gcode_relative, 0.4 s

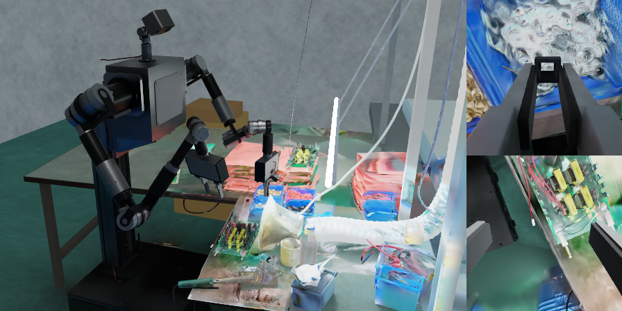R 359 -190 220, 11 29 -95, 94 -33 1, 58. L 470 113 105, 0 -1 -100, -12 -99 1, 11. Camera 960 -1611 924, -33 88 -34, 94 35 0

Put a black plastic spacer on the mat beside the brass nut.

T1 G91 G1 X0.0 Y0.0 Z0.0 A0.0 B0.0 C0.0 S58.2
T2 G91 G1 X-86.5 Y-2.7 Z-9.7 A0.1 B0.1 C0.0 S6.5
